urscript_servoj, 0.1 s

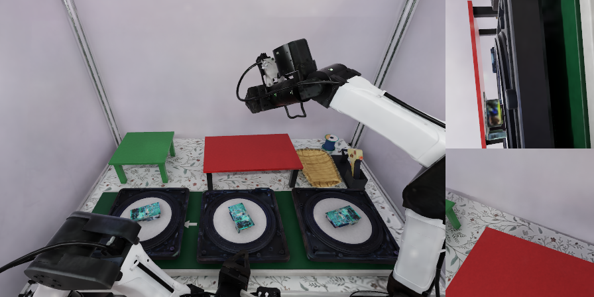R joints 40 105 117 -42 13 7, 421 -93 378, 79 37 -48, 42 -91 1, 78. L joints -97 123 57 27 -71 52, 100 -37 66, 90 -38 -21, -19 9 -98, 44. Camera -200 -4 667, 80 3 -60, 2 -100 -2
servoj([0.6897, 1.8367, 2.0479, -0.7402, 0.2214, 0.1259]) # right
rq_move(29) # right
servoj([-1.7007, 2.1521, 0.9914, 0.4632, -1.2326, 0.9085]) # left
rq_move(128) # left

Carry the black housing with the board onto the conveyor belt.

servoj([-1.7342, 2.1223, 0.9459, 0.4271, -1.2097, 0.8668]) # left
